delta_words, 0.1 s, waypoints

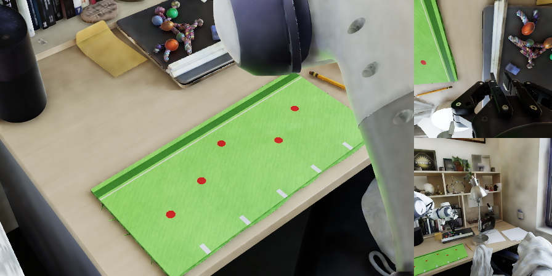R 35 620 909, 10 99 13, -59 -4 80, 25. Camera 701, -1 71 70, 100 1 0

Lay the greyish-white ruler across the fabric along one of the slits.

R left 1 down 20 away 4 tipaway 1 close 1
